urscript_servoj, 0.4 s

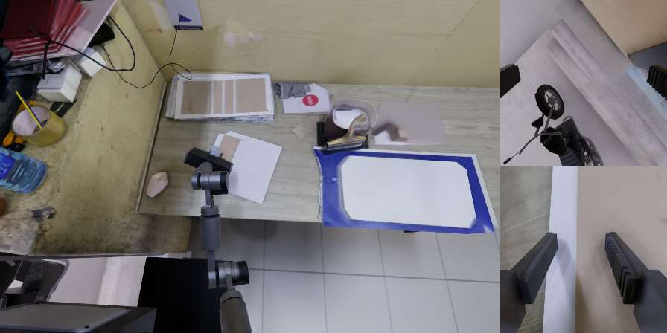R joints 130 -106 -88 -72 -16 73 26, 593 -192 23, 63 0 -78, -30 -92 -24, 35. L joints -155 -48 102 -130 -90 143 -24, 339 477 339, 31 0 -95, -63 -74 -21, 92. Camera 216 -367 886, 35 4 -94, 4 -100 -2
servoj([2.2741, -1.8477, -1.5421, -1.2497, -0.2821, 1.2819, 0.4481]) # right
rq_move(157) # right
servoj([-2.6967, -0.8422, 1.7852, -2.2729, -1.5717, 2.4960, -0.4224]) # left
rq_move(0) # left

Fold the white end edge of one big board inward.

servoj([2.2941, -1.8594, -1.5569, -1.2297, -0.3184, 1.2983, 0.4601]) # right
rq_move(124) # right
